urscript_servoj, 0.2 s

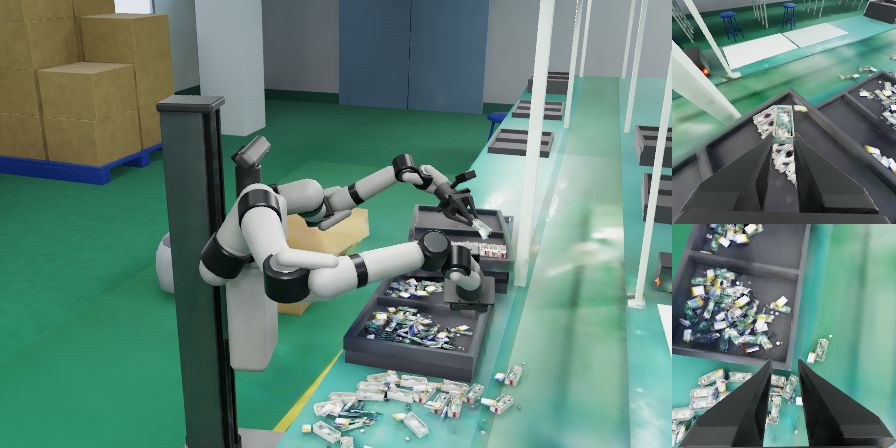R joints -57 58 -39 -104 23 28 -75, 540 -146 165, 4 55 -83, 100 -3 3, 31. L joints -8 58 30 -116 35 52 -61, 572 340 198, 64 -57 -52, -67 -74 -1, 23. Torso joints 360. Base. Camera 432 -1569 875, -12 93 -34, 99 12 0
servoj([-0.9980, 1.0168, -0.6886, -1.8157, 0.3975, 0.4912, -1.3077]) # right
rq_move(168) # right
servoj([-0.1422, 1.0088, 0.5184, -2.0329, 0.6120, 0.9029, -1.0648]) # left
rq_move(189) # left
set_torso([0.360])
set_base([0.000, 0.000, 0.0000])

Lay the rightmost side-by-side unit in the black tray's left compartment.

servoj([-0.9801, 1.0676, -0.6837, -1.8175, 0.4037, 0.4721, -1.3089]) # right
rq_move(170) # right
servoj([-0.1409, 1.0135, 0.5445, -2.0006, 0.6045, 0.9456, -1.0306]) # left
rq_move(219) # left
